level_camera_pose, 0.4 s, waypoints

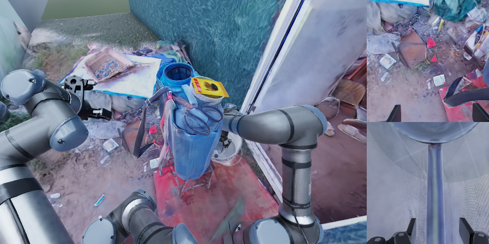R 257 964 566, -18 84 -50, 95 1 -32, 56. L -332 491 426, 3 88 48, 100 -2 -3, 88. Camera 1398, 2 77 64, 100 -2 0
R564741391482584450595501468056 L417623357503588548600498497088

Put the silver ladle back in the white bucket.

R562728391476584451593507465056
